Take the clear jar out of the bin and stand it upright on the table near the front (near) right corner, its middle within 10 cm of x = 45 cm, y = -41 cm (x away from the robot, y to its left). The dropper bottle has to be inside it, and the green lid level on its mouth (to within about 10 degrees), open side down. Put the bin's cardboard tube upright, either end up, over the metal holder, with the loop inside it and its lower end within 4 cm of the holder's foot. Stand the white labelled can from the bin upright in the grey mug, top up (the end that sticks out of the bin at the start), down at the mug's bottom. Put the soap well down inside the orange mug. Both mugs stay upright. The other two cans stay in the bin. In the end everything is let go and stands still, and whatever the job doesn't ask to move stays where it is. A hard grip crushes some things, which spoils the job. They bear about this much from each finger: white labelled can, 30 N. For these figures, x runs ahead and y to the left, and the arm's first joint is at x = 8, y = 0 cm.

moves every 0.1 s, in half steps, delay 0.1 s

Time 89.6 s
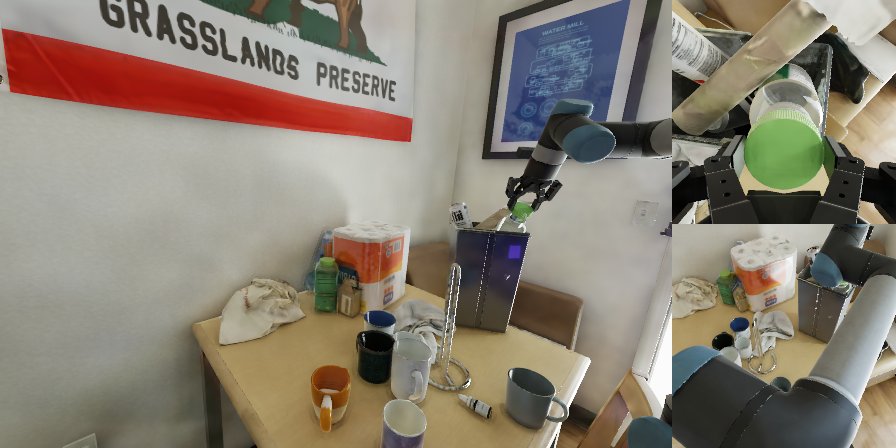C512 R639527465502590544599503489056

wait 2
R500498486502500498490
R498498449508500497490
R495504407517500494490
R490512378521500494490
R487520382521500494490
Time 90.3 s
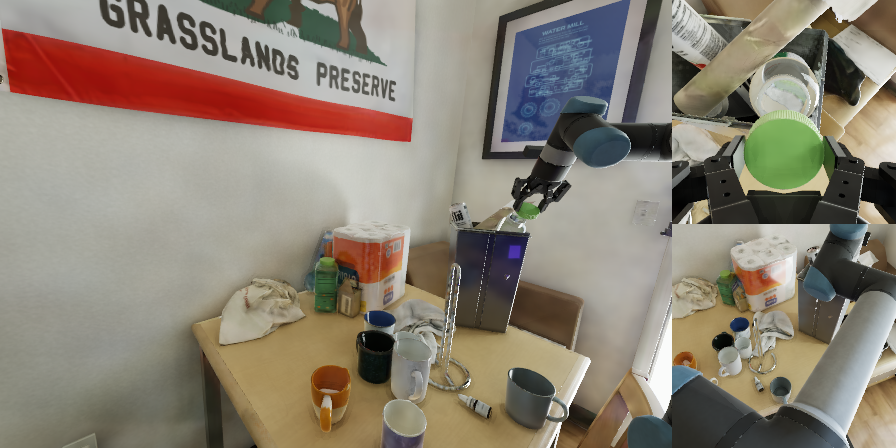C512 R639527454504587550599502490056

R492518414515500496490
R497512459508500497490
R499506490
R500504500
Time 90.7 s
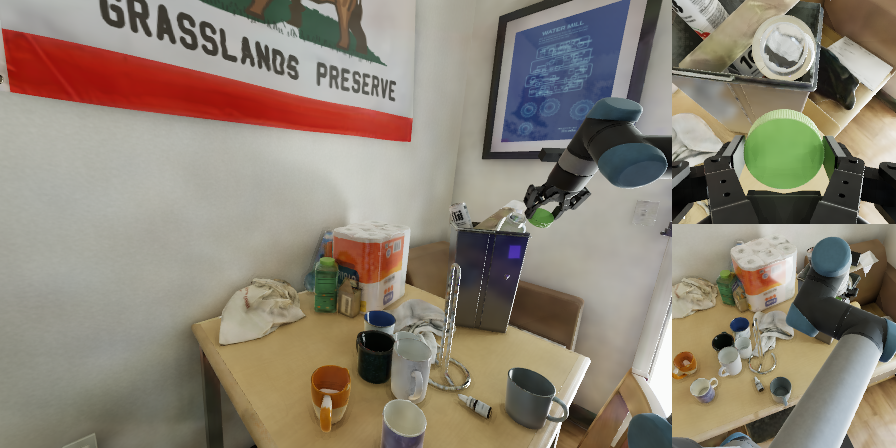C512 R637529440506582557599500490056

R500504500
R500504500
R500504500
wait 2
R503532506494502501490
R512608519482502502490
R521712527465502504490
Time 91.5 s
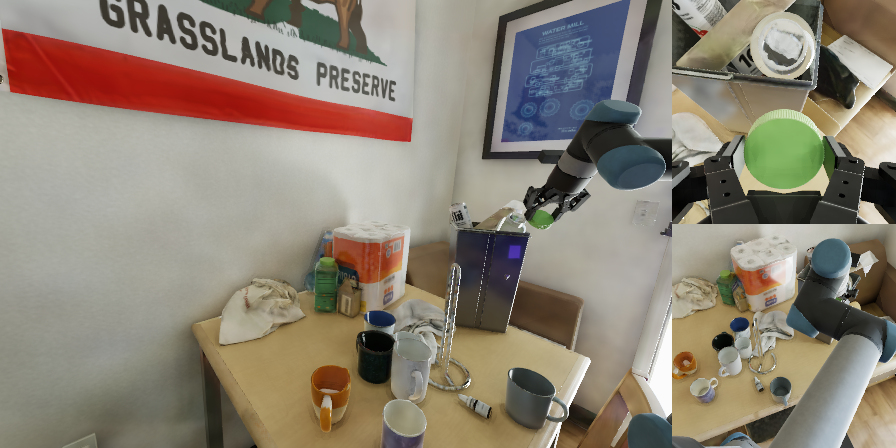C512 R638533441506583555599500489056

R522802517449502506490
R514714504463500504490
R508732479459500503490
R502756448455500505490
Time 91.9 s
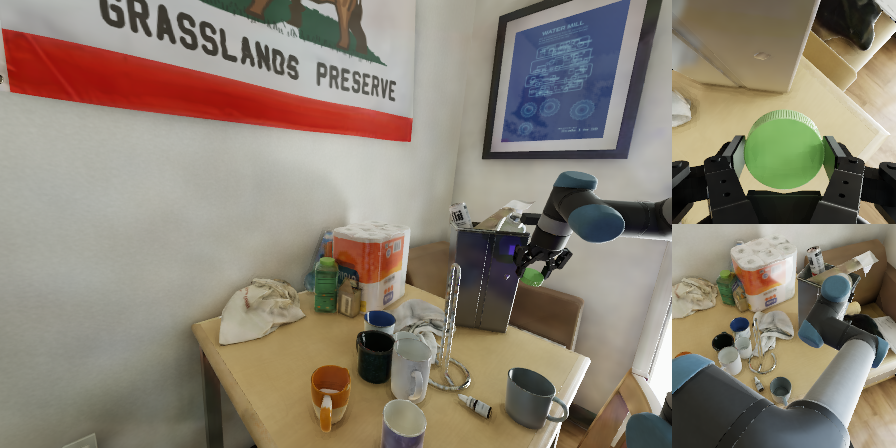C512 R641575444504594533599500488056

R500726450461500506490
R495688435465500504490
R492660429470498503490
R491664424468500502490
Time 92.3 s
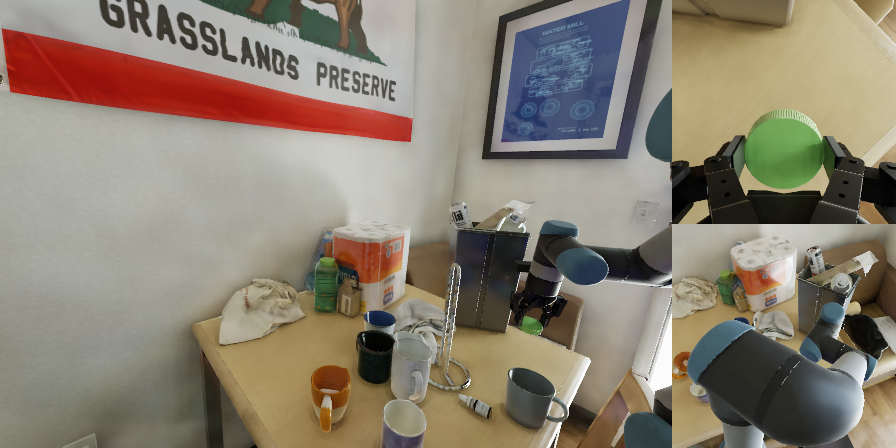C512 R641614434501600510599500488056

R494572463486500502490
R499518492
hold
hold
